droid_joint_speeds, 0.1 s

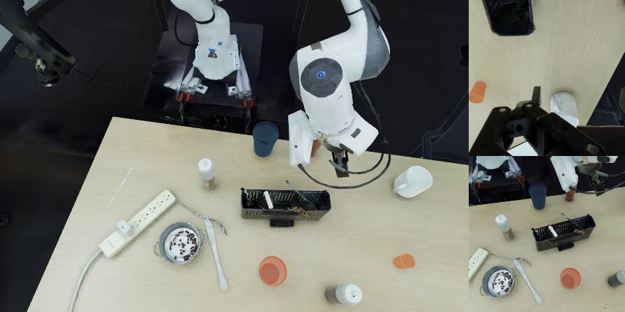R joints 32 12 6 -125 35 145 -84, 445 411 222, -4 41 -91, -100 -5 3, 82. Camera 817 164 893, -46 -5 -89, -11 99 0

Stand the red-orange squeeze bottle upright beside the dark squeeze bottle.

[0.24, -0.27, -0.19, -0.46, 0.44, -0.04, -0.76, 0.07]
